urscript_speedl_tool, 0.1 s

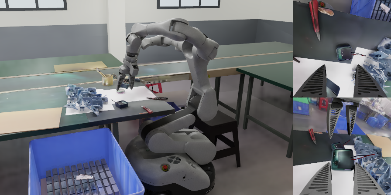R -156 566 1846, -23 64 -73, -94 -34 0, 70. L -145 556 1700, -21 95 22, -86 -7 -51, 91. Camera 682, 0 34 94, 100 0 0

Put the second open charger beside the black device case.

speedl(in_tool([0.000, 0.000, 0.000, 0.00, 0.00, 0.00]), a=5) # right
rq_move(139) # right
speedl(in_tool([-0.128, -0.054, -0.118, -0.14, -0.21, 0.83]), a=5) # left
rq_move(49) # left
